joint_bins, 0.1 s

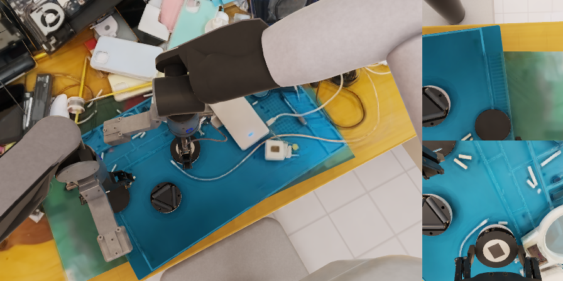R joints 104 7 -131 -83 106 53 6, 403 -10 45, 0 0 -100, 93 -38 0, 66. L joints -92 42 113 -98 16 -34 -67, 384 173 53, 0 4 -100, 3 100 4, 69. Camera 158 52 810, 29 -15 -95, -45 -89 0

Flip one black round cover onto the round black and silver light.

127 127 128 129 128 128 128 222 128 128 128 128 128 128 128 255
